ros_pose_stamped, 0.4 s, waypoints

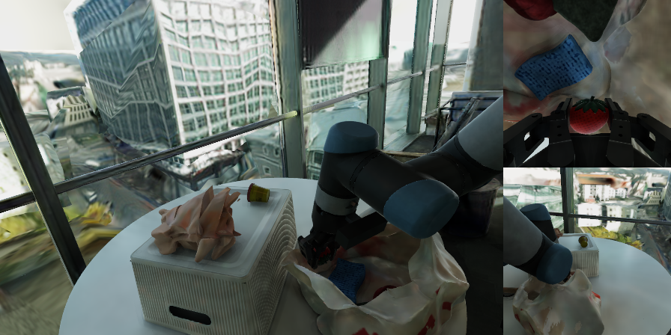R 504 80 98, 26 -3 -96, 10 100 0, 38. Camera 169 431 491, 80 -49 -34, -55 -83 -11
pose: {position: {x: 0.5043, y: 0.0804, z: 0.0977}, orientation: {x: 0.048, y: 0.990, z: -0.006, w: 0.133}}
gripper: {position: 0.0383}

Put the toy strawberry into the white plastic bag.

pose: {position: {x: 0.5159, y: 0.0799, z: 0.0377}, orientation: {x: 0.047, y: 0.990, z: -0.006, w: 0.130}}
gripper: {position: 0.0000}
